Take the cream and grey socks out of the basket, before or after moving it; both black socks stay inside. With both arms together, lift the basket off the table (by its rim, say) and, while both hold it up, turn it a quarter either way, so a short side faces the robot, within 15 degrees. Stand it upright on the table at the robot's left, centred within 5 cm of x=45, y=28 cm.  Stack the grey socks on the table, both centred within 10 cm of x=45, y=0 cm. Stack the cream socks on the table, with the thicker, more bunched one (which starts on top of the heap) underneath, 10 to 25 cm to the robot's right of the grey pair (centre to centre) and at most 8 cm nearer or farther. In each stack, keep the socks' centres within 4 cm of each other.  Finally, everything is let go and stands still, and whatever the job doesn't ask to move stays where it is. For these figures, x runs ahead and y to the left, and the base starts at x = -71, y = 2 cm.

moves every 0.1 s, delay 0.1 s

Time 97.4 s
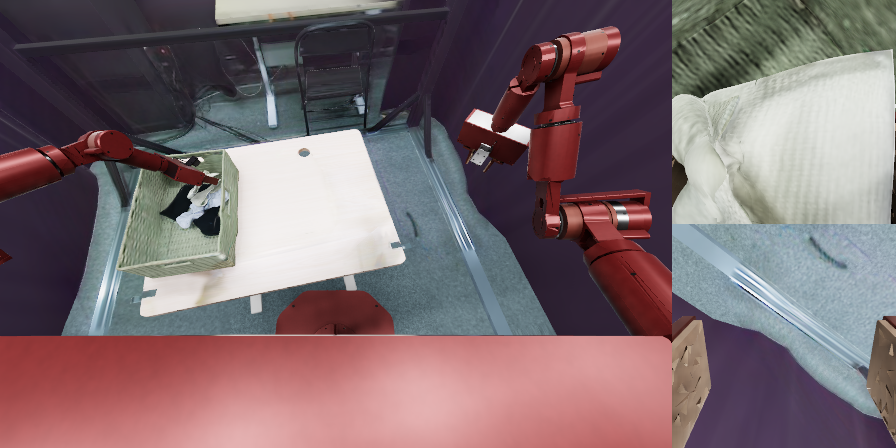C564 R604628355523597510427511567046e611601296 L397662369541585532582481446048e346573283 E500564

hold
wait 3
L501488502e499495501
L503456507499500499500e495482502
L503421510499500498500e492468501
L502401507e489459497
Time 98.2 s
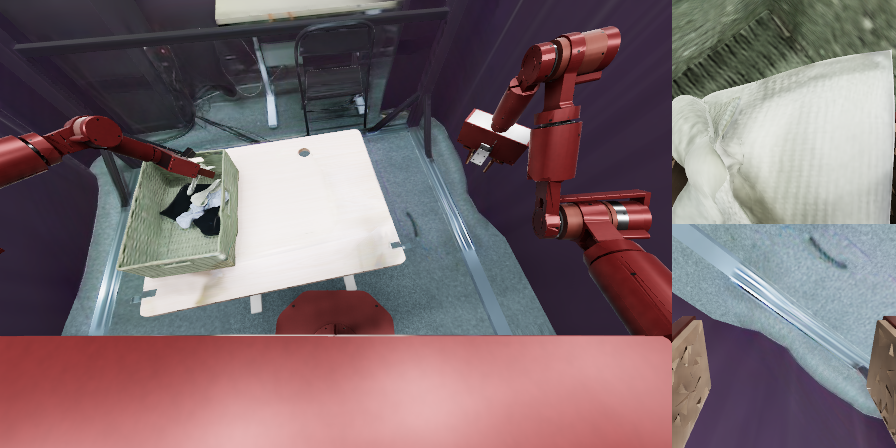C564 R604628355523597510427511567046e611601296 L398649371542585531582479447046e345568283 E500564

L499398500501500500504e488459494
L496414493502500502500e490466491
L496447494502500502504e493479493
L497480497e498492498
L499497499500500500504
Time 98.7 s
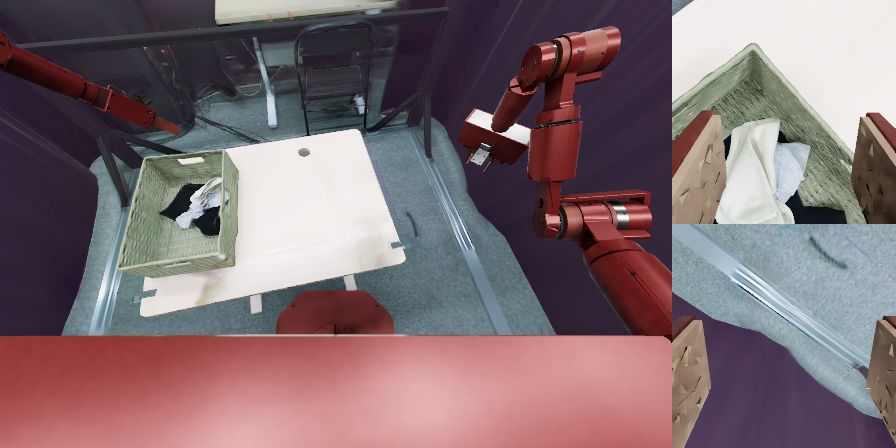C564 R604628355523597510427511567046e611601296 L397608370541585533582481446035e340552280 E500564

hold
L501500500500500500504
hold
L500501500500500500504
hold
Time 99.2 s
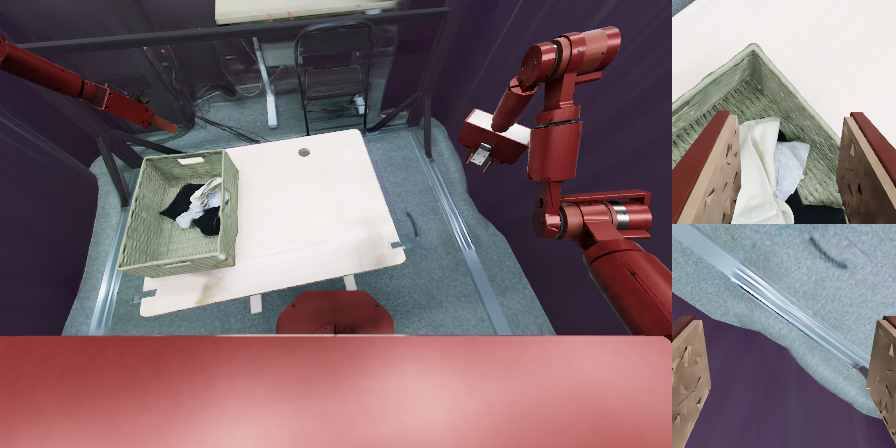C564 R604628355523597510427511567046e611601296 L397608370541585533582481447024e340551280 E500564

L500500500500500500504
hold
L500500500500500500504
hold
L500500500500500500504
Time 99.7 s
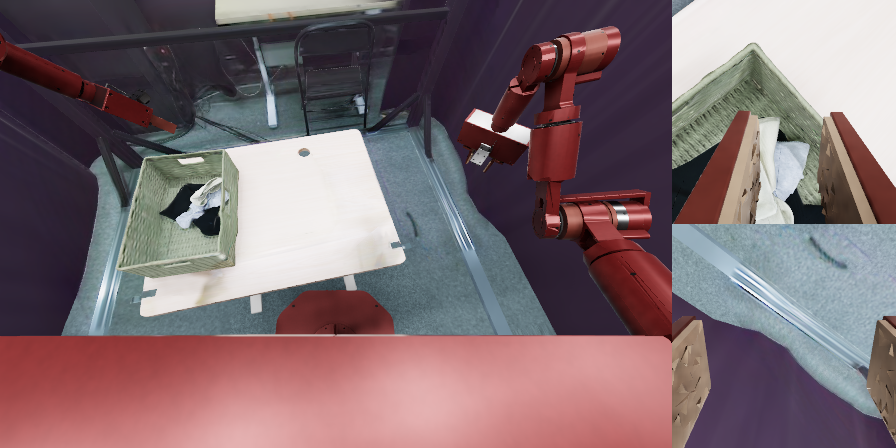C564 R604628355523597510427511567046e611601296 L397608370541585533582481447015e340551280 E500564

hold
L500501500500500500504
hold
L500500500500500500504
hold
